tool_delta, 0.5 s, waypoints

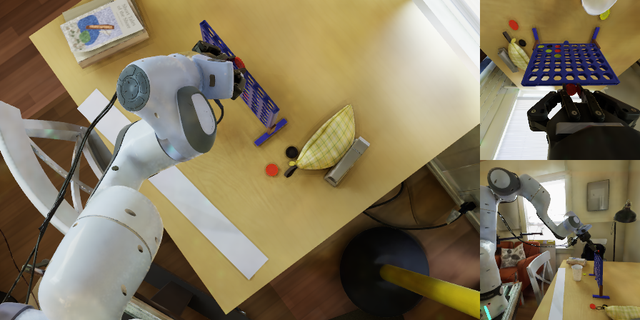R -11 1004 317, 45 82 36, -62 0 78, 31. Camera 1266, 0 99 12, 100 0 0

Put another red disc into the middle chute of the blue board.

R502500504500500500487
